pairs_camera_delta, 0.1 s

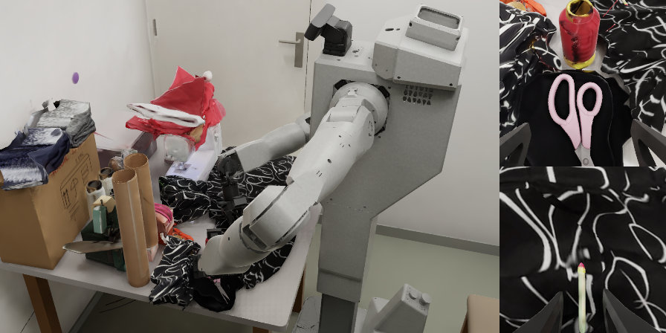R -45 205 1988, 18 98 7, -94 19 -29, 34. L -103 298 1710, -6 18 98, 100 -6 7, 83. Camera 1323, 0 -83 -56

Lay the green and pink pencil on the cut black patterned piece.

R: position x=+1 y=+6 z=+2 rotation rx=+0.0 ry=-0.1 rz=+0.4 grip=-1 | L: position x=-15 y=-23 z=+23 rotation rx=+1.9 ry=+6.6 rz=+5.3 grip=+2
